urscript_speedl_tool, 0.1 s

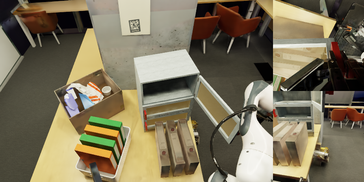R 487 897 490, -32 94 -11, 32 0 -95, 14. Camera 1389, -5 74 67, 100 7 0

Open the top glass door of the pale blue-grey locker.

speedl(in_tool([0.000, 0.000, 0.000, -0.02, -0.01, 0.00]), a=5)
rq_move(111)
